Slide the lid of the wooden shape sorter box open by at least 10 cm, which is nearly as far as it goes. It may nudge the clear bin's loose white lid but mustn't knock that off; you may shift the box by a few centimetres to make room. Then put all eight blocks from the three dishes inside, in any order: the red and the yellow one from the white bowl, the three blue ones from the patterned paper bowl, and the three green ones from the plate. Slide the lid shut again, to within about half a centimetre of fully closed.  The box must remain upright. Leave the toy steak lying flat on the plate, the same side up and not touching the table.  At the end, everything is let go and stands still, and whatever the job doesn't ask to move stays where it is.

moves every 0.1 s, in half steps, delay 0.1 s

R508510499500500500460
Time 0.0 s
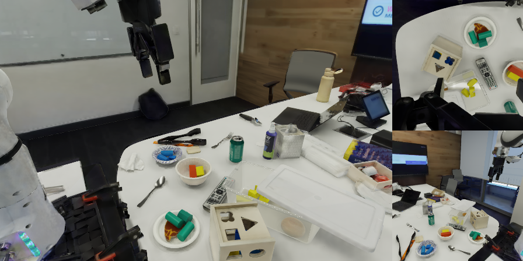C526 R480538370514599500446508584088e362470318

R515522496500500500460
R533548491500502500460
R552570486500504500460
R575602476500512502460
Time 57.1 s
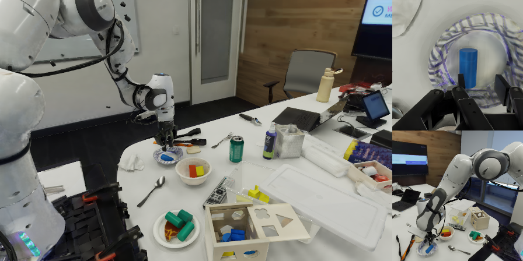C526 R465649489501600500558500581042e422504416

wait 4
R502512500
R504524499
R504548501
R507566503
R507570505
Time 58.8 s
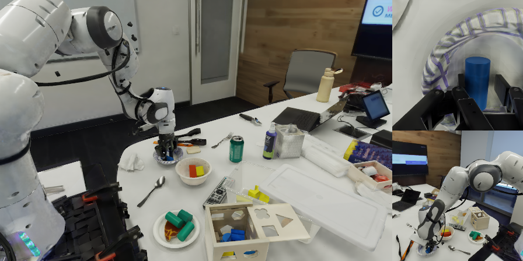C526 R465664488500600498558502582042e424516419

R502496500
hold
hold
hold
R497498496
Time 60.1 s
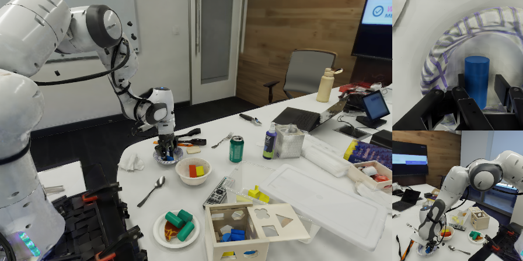C526 R465664488501600500559499581042e424515419

hold
hold
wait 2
R500502502500498500460
R502502500500498500460
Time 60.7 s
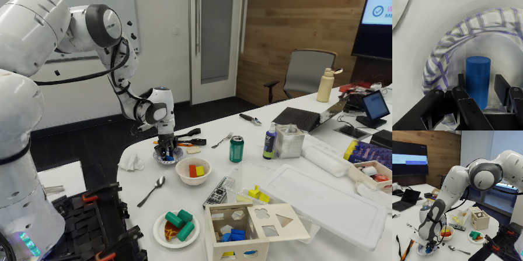C526 R465663488501600500559499581040e423514419

R502502500500498500462
R502502500500498500473
R500488498500498502473
R499474494500498502473
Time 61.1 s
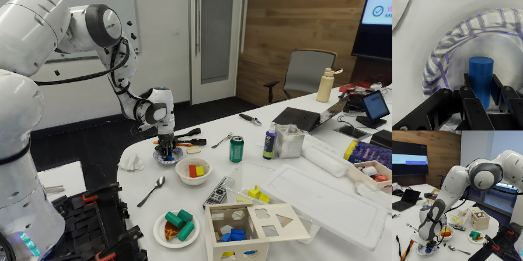C526 R465663488501600500558499581027e423514418

R500440490
R502410486499498504490
R512372464499492504490
R523348442497486505490
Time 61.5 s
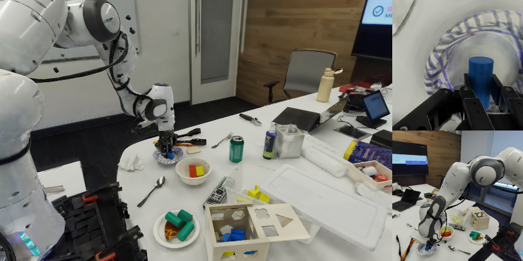C526 R465657488501600501557498582027e423509417

R538338407496470503490
R546340379496458503490
R557360349496446503490
R564380332494438503490
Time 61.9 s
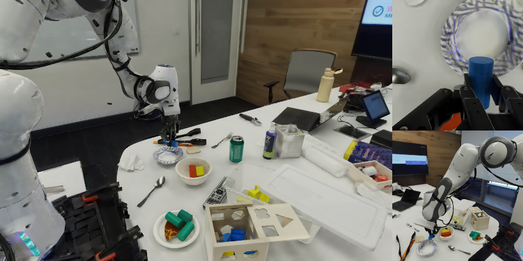C526 R472636479501600502544498590027e424491407

R570408319496432501490
R572428318496430501490
R573448320498430500490
R576462328500428500490
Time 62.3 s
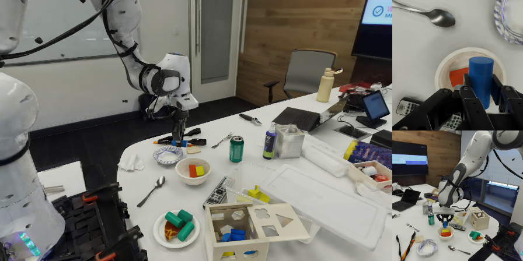C526 R483624456499600500517500599027e429477393

R579472334502428498490
R583478335504428497490
R586480339504428497490
R588480338503428495490
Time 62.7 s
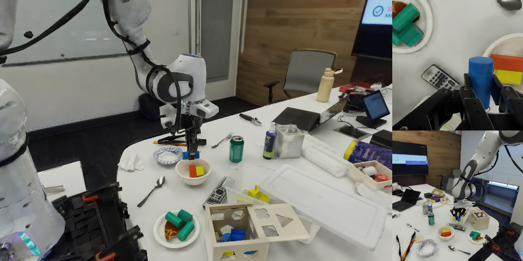C526 R496621426497600499477501597027e436470378

R590478342503428495490
R590478342503428495490
R593478345503430495490
R593480347501434496490
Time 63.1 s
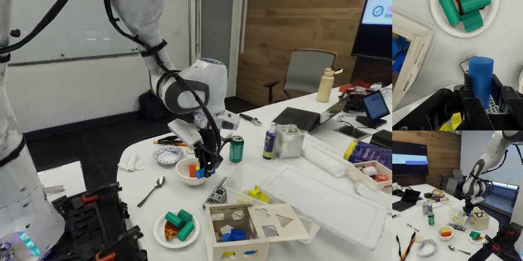C526 R508619400497600500444499583027e442467367

R587482361501448494490
R581484374499460496490
R571484400499472496490
R566486419499480496490
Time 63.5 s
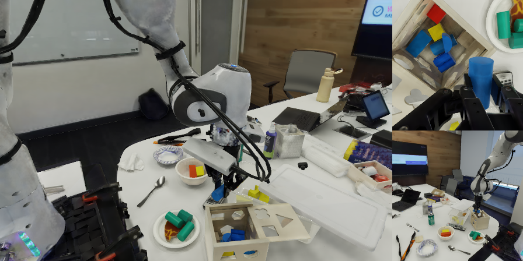C526 R519618377498600500426498567027e445467358

R556488443500488498490
R546490460498492498490
R535494478
R529496491
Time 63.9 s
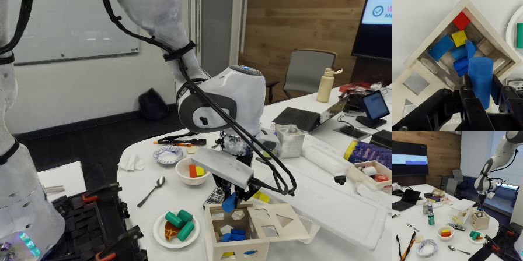C526 R524617368500600501422499562027e447467354

R526496496
R524498496
R524498496
R524498496
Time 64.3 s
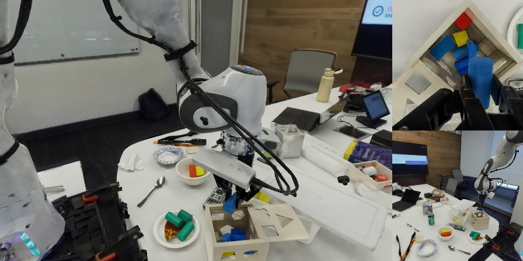C526 R524617367500600501422499562027e447467354

R522498497
R517502495
R510504496
R504506499
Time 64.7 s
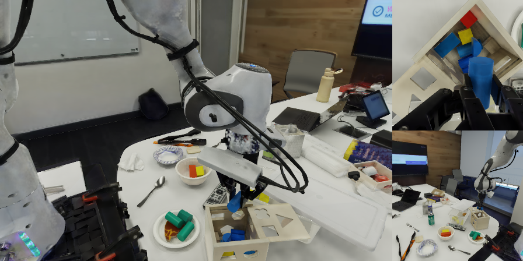C526 R527616367500600500420500561027e448467354

hold
hold
hold
hold
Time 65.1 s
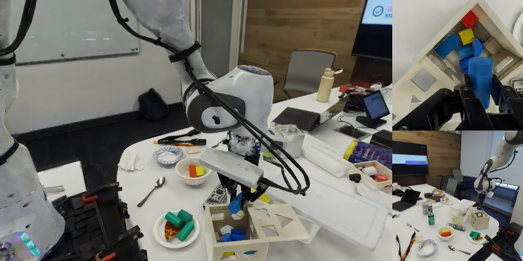C526 R528617367499600499421500561027e449468354

hold
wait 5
R496504490492500499490
R495512483484500499490
R493528471463498498490
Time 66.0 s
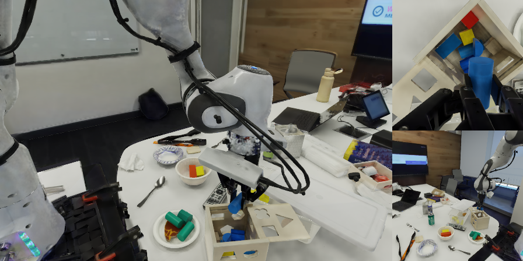C526 R528617366500600498421501561027e449468355

R490546463447496498490
R490568473455498499490
R496584485471498498490
R506592485486500500490
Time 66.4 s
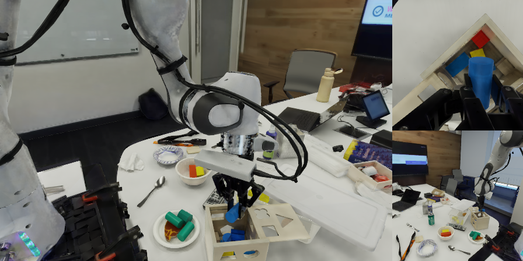C526 R526621362501598479420513559027e449470361

R513594482494500499490
R517588481
R518584485
R515570492
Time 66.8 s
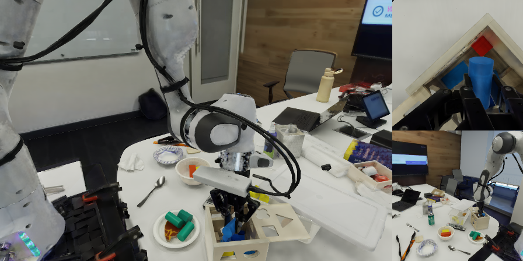C526 R524634360499596473420516558027e457478367

R514560496
R512548500
R510542500
R509530503
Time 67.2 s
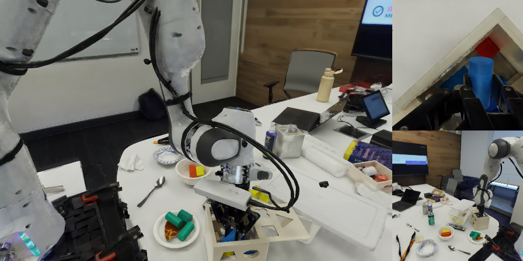C526 R525641358500596472420516557027e461484370

R509522503
R507514505504500497514
R507512505504500497507
R507510505504500497507
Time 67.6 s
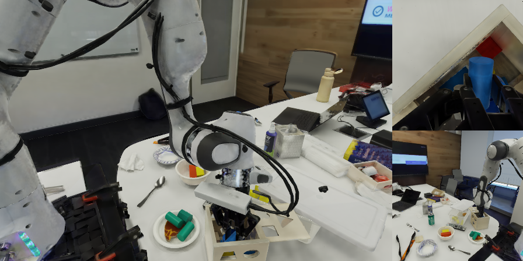C526 R525643358500596472420517557031e463485370

R507510505
R505510503
R502510502
R500506502
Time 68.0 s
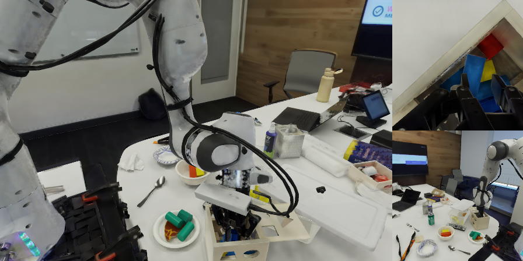C526 R526644359501596473420517558034e463486370

hold
hold
hold
hold
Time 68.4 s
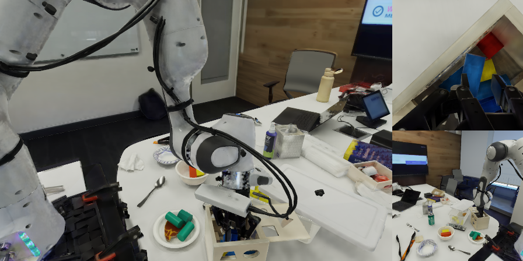C526 R526645359501596473420517558034e464487370

hold
hold
R494486499
R490474500
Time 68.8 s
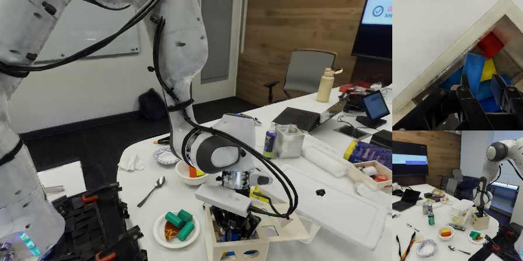C526 R526645359501596474420517558034e464487370

R489440506
R487406508
R483378509
R475360508498504502500
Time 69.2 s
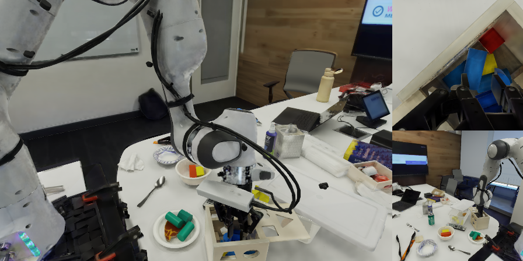C526 R528640360502597474420517558034e461483369

R466372526498508502536
R456394543500512502536
R446432581504524501533
R441462613508538499523
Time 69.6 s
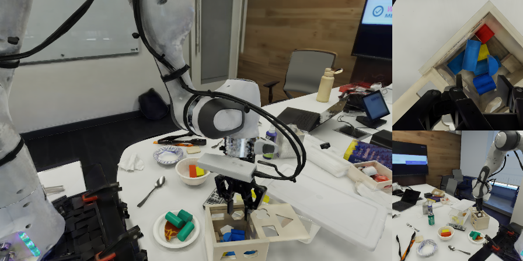C526 R528624366502597476422517560052e452474366

R436486644512550498514
R437496662514558498500
R440500670514562498500
R448498672514564496500
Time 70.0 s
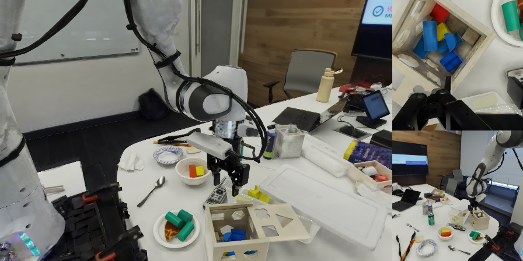C526 R520622388500599484438512577070e447471370

R454502671514566496500
R456508671514566496500
R460520670512564498500
R462530670512560496500
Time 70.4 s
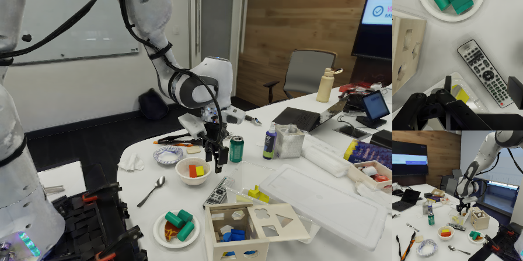C526 R513621416499600495465504594070e443473377

R469550663508546497500
R473570658504534497500
R479588635500522498500
R486600614498514498500
